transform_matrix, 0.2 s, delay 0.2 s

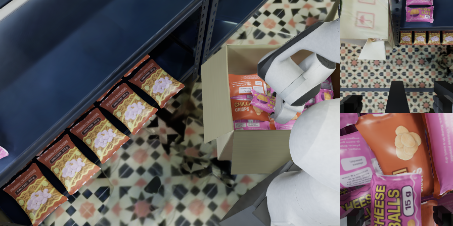R 198 -620 220, 13 22 -97, -49 86 13, 78. L 329 272 868, 0 1 -100, 0 -100 -1, 78. Camera 139 -9 1316, 26 -28 -93, -73 -69 0
right matrix: -0.860 -0.492 0.134 0.198 -0.458 0.860 0.223 -0.620 -0.225 0.131 -0.966 0.220; gripper: 0.078
left matrix: 1.000 0.000 -0.002 0.329 0.000 -1.000 0.009 0.272 -0.002 -0.009 -1.000 0.868; gripper: 0.078

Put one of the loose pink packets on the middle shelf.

right matrix: -0.863 -0.487 0.136 0.202 -0.454 0.865 0.213 -0.616 -0.221 0.122 -0.968 0.202
